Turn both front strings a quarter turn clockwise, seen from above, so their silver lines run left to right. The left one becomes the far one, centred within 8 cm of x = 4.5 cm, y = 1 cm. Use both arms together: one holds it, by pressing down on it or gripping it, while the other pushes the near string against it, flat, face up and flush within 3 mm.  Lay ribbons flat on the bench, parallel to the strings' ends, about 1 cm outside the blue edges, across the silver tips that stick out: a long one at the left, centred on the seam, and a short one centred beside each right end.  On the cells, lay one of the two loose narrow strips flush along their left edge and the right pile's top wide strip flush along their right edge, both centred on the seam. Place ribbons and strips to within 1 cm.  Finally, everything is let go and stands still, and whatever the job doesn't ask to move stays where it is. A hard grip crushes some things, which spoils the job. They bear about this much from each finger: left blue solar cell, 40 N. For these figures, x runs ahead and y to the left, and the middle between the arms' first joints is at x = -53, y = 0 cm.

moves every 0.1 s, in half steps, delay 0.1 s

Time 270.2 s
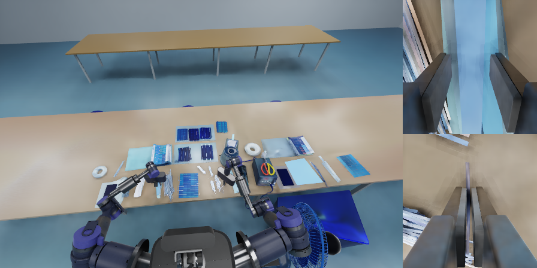C548 R544836402500600500574500433004e584794334 L406833399498600500400498494028e345768341

L500502500
L500504500
L500504500
L500504500
L500506500
L500504500
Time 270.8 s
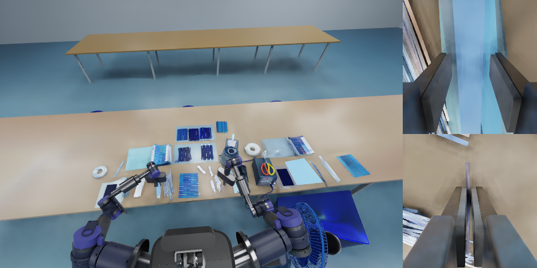C548 R544836402500600500574500433004e584794334 L405833399497600500400497494028e345768341

L500504500
L500506500
L498504500
L498504500
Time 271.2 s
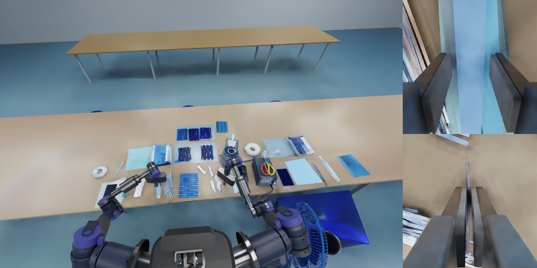C548 R544836402500600500574500433004e584794334 L406834399497600500400497494028e345768341

L500506500
L500500500
L500500500
L500500500
hold
L500500500500500500489
L500500500500500500489
hold
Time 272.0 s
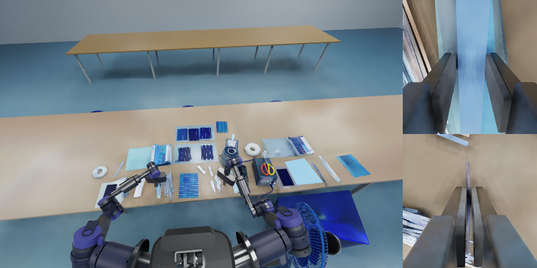C548 R544836402500600500574500433004e584794334 L405834399497600500400497494021e345768341

hold
hold
L500500500500500500506
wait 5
R500492500
R500484500
R488468505500494500498
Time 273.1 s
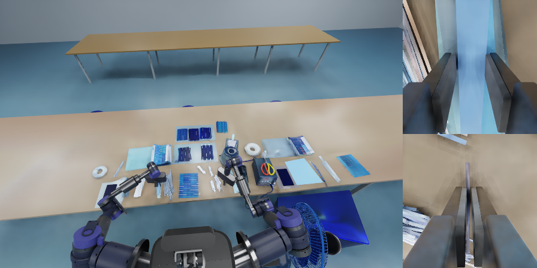C548 R544835401500600499574499433004e584793335 L405834399497600500400497494021e345768341

R473456510500486500498
R436454524500470500498
R408460534500456498498
R389476541502448500498
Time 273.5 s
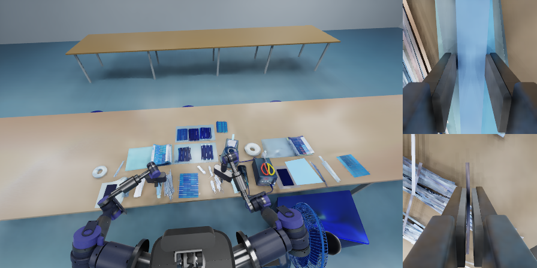C548 R535827405501600499584499446004e578788342 L405834399497600500400497494021e345768341

R379490544502444502498
R381500542500448500498
R387506541500452500498e414432528
R397514537500464500498e419434519
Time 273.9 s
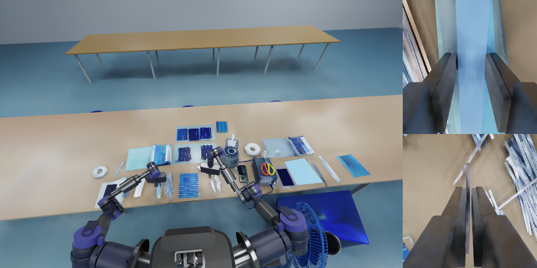C548 R510826414501600500599499484003e564775352 L405834399497600500400497494021e345768341

R406518532502474500498
R434512522500482500498
R459506513500488500498
R479502509500494500498
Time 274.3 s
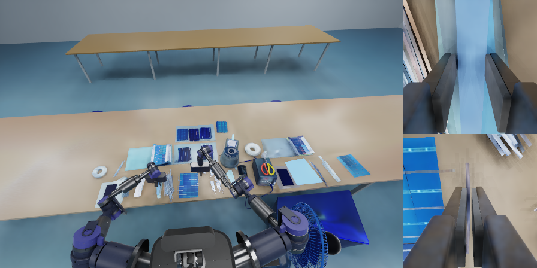C548 R493829419501600500600499502003e551763355 L405834399497600500400497494021e345768341

R492500501
hold
hold
hold
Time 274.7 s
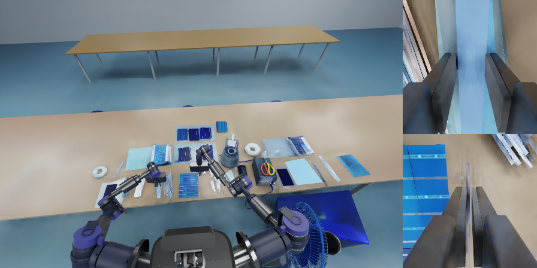C548 R492830420501600500600499503003e549761356 L405834399497600500400497494021e345768341

R498504500
R494510500
R492516499
R492518499
R496514500
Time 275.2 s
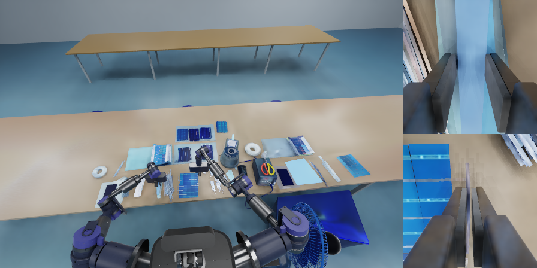C548 R491832420501600499600499503003e548760356 L405834399497600500400497494021e345768341

R498508500
L500494498500500496500
L500488500501500490500
R500500500502500500514 L508476499500500494500
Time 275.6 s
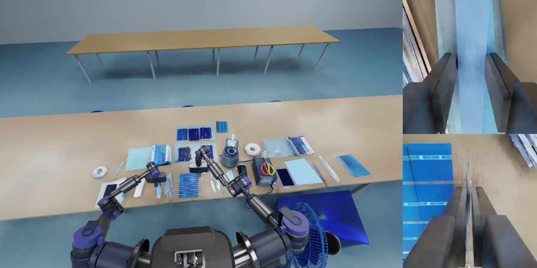C548 R490834420501600499600499503003e548760356 L405834399498600500400498494021e345768341

R502500500502500500509 L516464499
L546462501
R500498500 L572464501500502500500
R498488498 L598476499
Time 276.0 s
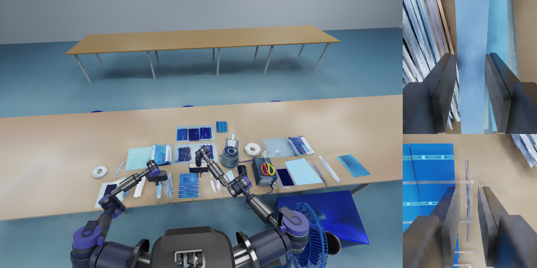C548 R490834420500600500600500504013e548761355 L412827399500600500400500494021e349767343

R500478500 L610490499500504498500
R506470500 L612502500
R510464501 L610510499500504500500
R540456497500500500540e516522493 L592516500
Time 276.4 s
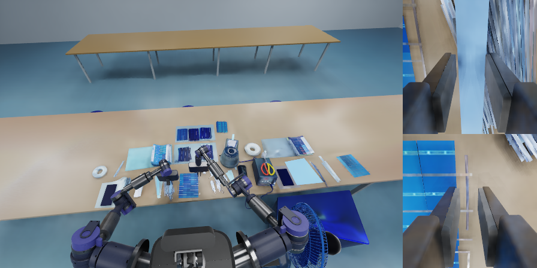C548 R490829419501600500600499504013e549762355 L435826398501600499400501496021e365766349

R571448495500500500540e535538490 L580520499
R599460493500498502533 L558516498e552506497
R619476492500494500512 L534512500e534508496
R627486490500486500500 L518506499
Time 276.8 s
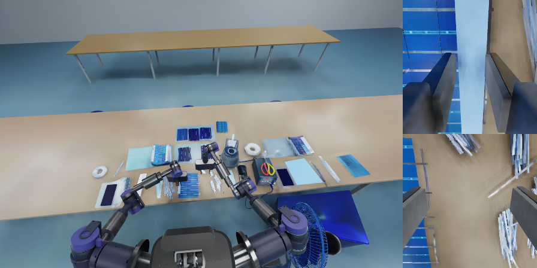C548 R510818418500600500600500507064e560770354 L451829398501600500400501497021e379766350

R629494491500478500500 L504500500
R633502489500474500500e585546486
R631500491502474500500e585540484
R627502488500476498500
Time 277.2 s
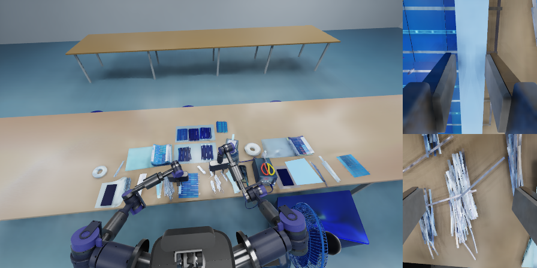C548 R534818416500600500597500524064e576779353 L451830398501600500400501497021e380766350

R619502490500476498500
R589502492500482500500
R557502494500490500500
R526502496
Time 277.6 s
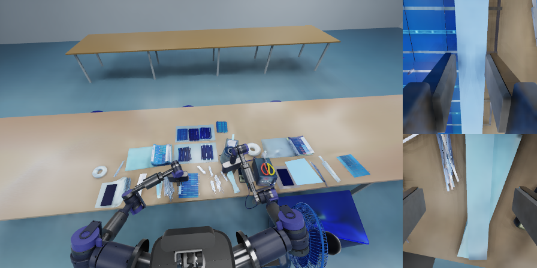C548 R555818415500600500592500539064e592783351 L451830398501600500400501497021e380766350

R508500499
hold
hold
R505510492500500500475 L502504494
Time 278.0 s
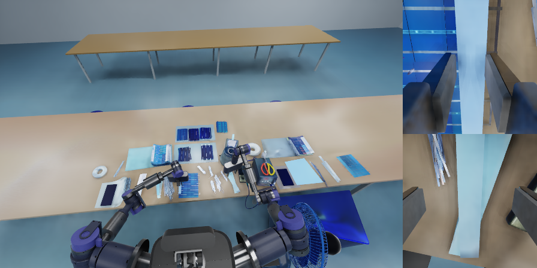C548 R557818414500600500592500540064e595784350 L451830398501600500400501497021e380766350

R507518488500500498475 L503510490
R509536481500500498491 L501516488
R512550473 L501520488
R512550475 L501516492
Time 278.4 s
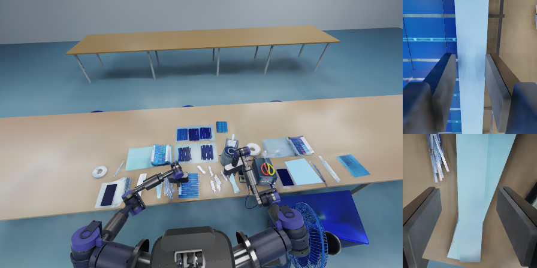C548 R558823411500600500591500540040e596786347 L451832397501600499400501497021e380767349

R509546481 L500510496
R507530490 L500504500
R502514496
R500506498 L500500500500500500514
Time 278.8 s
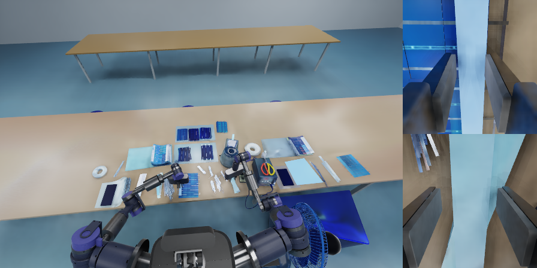C548 R560831408501600500592499540040e599790341 L451834396501600499400501497021e380768348

L500500500500500500510
L500498500
hold
L500488500
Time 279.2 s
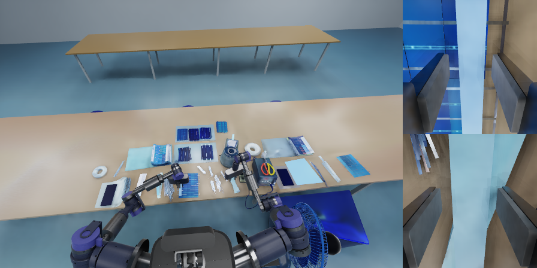C548 R560832408501600500592499540040e599791341 L451834396501600499400501497031e380768348

L500478500
L496466500
L492458499
L466436496500500500540
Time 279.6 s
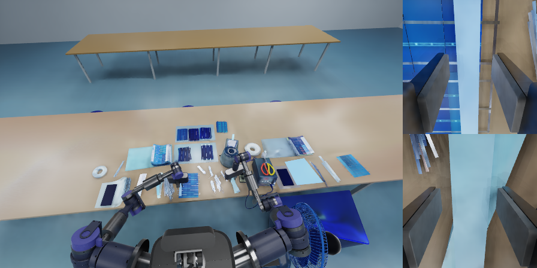C548 R560832408501600500592499540040e599791341 L450829396500600500400500497031e378767349

L440418492500500500540
L409430488502500500540
L387444482502500500519
L377458480500500500505
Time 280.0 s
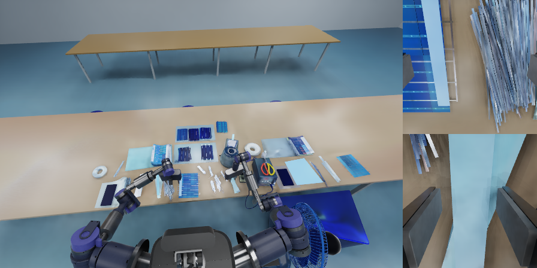C548 R560832408501600500592499540040e599791341 L436814394501600501400501497087e367764350

L371468479
L371472479
L377474480e413504458
L411482486e442506466
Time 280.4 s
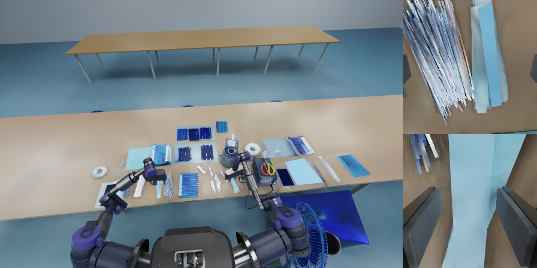C548 R560832408501600500592499540040e599791341 L409806390500600500400500497089e346764344

L441488490
L474494494
L492500497
hold
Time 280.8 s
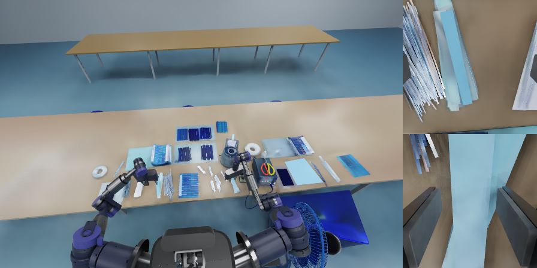C548 R560832408501600500592499540040e599791341 L398804388500600500400500497089e338765340

hold
R502502502500502500500
R502502502500504500500
R500502502
R500504502
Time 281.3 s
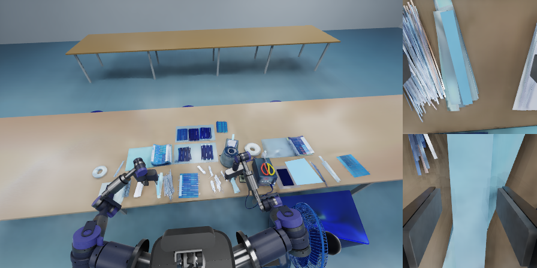C548 R560832408501600500592499539040e599791341 L398804388500600500400500497089e338765340

R500506502
hold
R500502500
R500504500
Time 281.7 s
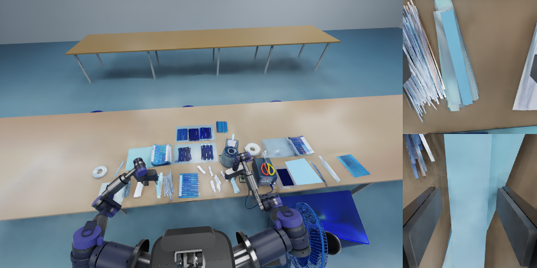C548 R560832409501600500592499539040e599791341 L398804388500600500400500497089e338765340

hold
R500504500
R500504500
hold
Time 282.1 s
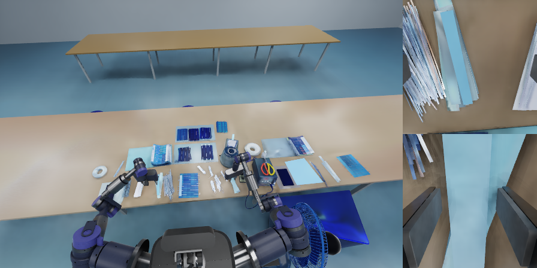C548 R560833409500600500592499538040e599791341 L398804388500600500400500497089e338765340

R500502500
R500504500
R500504498
R500502500500500498489
R500500500500500500489
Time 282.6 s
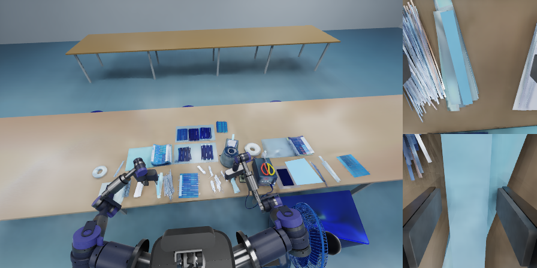C548 R560834409501600501592499538037e599791340 L398804388500600500400500497089e338765340

R500500500500500500495
R502498500
R502496500
hold
R498500500500500500507
hold
R500494500
R500486500500500502500
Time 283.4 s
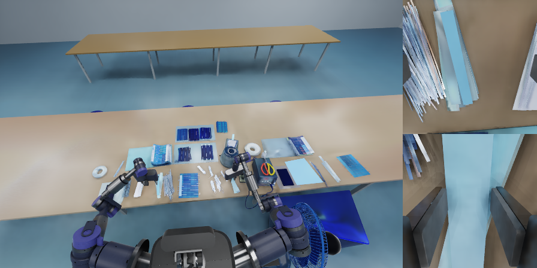C548 R560834409501600500592499538031e599791341 L398804388500600500400500497089e338765340

R486474499500502502500
R474464500500504502500
R440464500500508500500
R410468498500514500500
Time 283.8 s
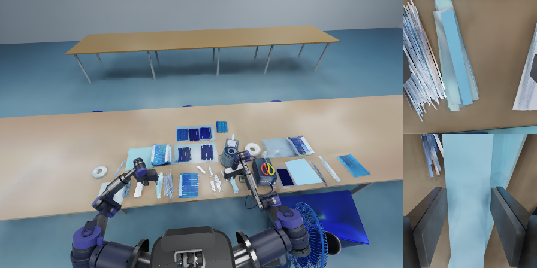C548 R556828409500600500593500536031e595789343 L398804388500600500400500497089e338765340

R388478496500516500500
R376488496500516500500
R370496495500516502500
R372500495500516502500
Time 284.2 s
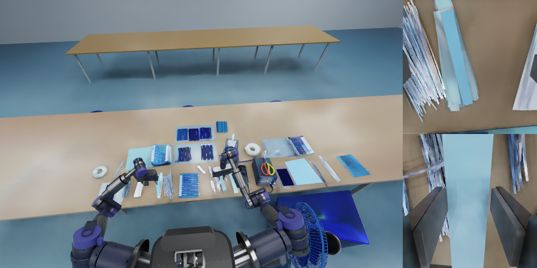C548 R533824408500600500597500523031e577785345 L398804388500600500400500497089e338765340

R374502496500516500500e398468491
R380502496500516500500e404464490
R384508494502512500500
R394512495502508500500
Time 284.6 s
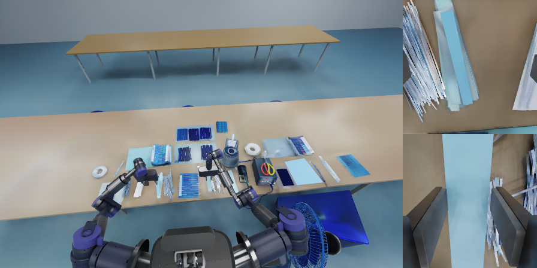C548 R507826407500600500599500510031e557778344 L398804388500600500400500497089e338765340

R402514495500508500500
R410514496500506500500
R436512498500504500500
R458504499
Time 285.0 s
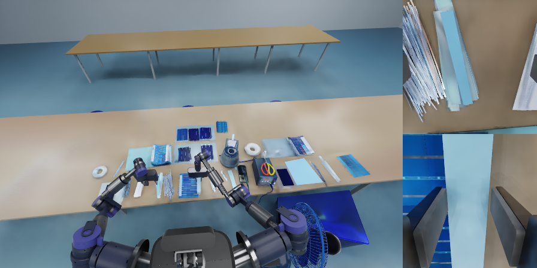C548 R488829406501600500600499505031e545770344 L398804388500600500400500497089e338765340

R480500501
R496500500
hold
hold
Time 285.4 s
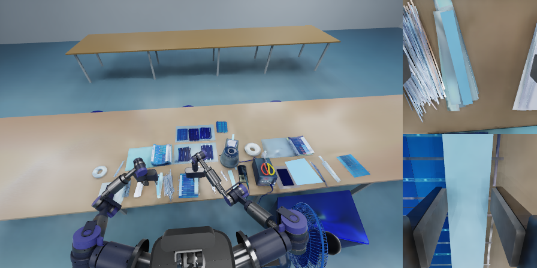C548 R484829407501600500600499504031e543768345 L398804388500600500400500497089e338765340

R498504496
R498510494
R499516492
R501520490
R500516494
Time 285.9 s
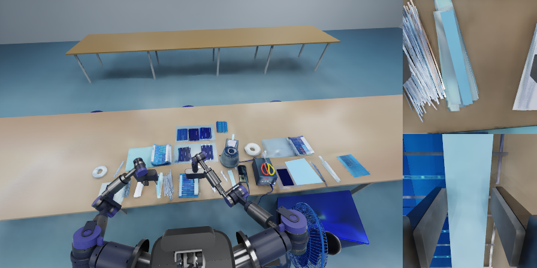C548 R484832405501600500600499504031e543769344 L398804388500600500400500497089e338765340

R500510498
R500504498
Re508502507
R498500500500500500514e509500509
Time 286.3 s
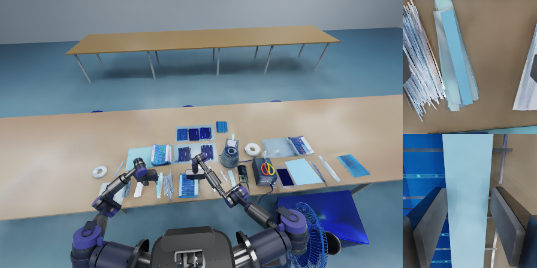C548 R484834405500600500600500504031e543770343 L398804388500600500400500497089e338765340

R502500502500500500511
hold
R500498500
R498488500
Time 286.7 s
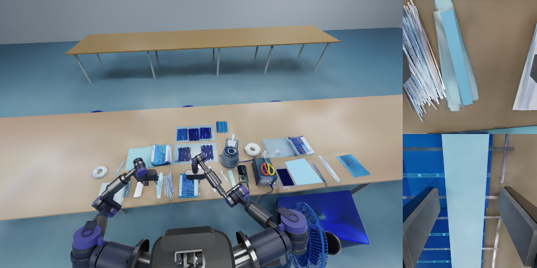C548 R484834405501600500600500504043e544770344 L398804388500600500400500497089e338765340

R500478500
R504464500
R508458499
R536440496500502500540
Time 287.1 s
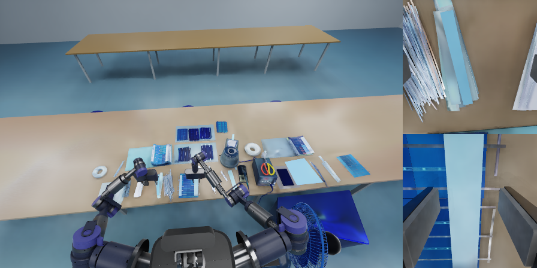C548 R484828404501600500600499504043e545770345 L398804388500600500400500497089e338765340

R560420496500502500540
R593434490500500500530e559530516
R613448488500500500509e575540511
R627464484
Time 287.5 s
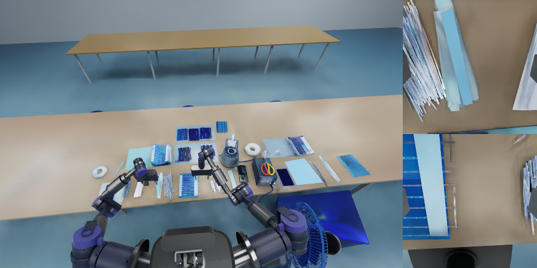C548 R499813403500600500600500503089e553773347 L398804388500600500400500497089e338765340

R627470482
R623472484
R623476482
R589484488
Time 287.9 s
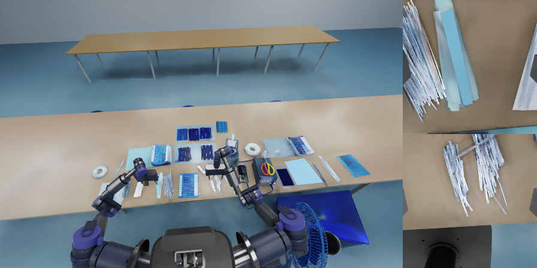C548 R526806399501600500600499503090e568781347 L398804388500600500400500497089e338765340

R559488492
R526494496e510506497
R506500498e496504496
hold
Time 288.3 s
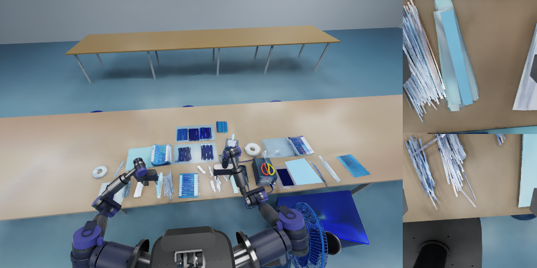C548 R537804398501600500600499503090e576783347 L398804388500600500400500497089e338765340

hold
hold
hold
hold
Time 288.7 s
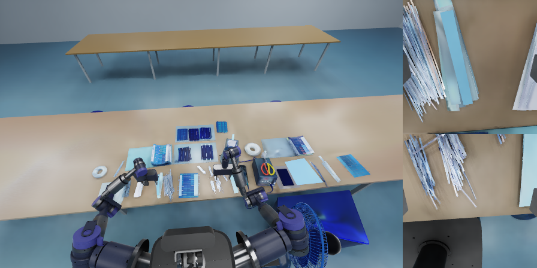C548 R537804398501600500600499503090e575783347 L398804388500600500400500497089e338765340

hold
hold
hold
hold
